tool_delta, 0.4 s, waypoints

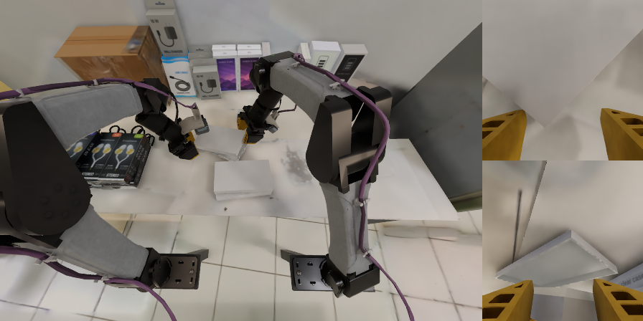R 4 463 321, -44 87 -20, 35 -3 -93, 45. L -169 469 280, 39 92 4, 38 -12 -92, 57. Camera 525, -1 90 43, 100 2 0

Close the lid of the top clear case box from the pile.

R492500522498497501499 L510488506502507504501
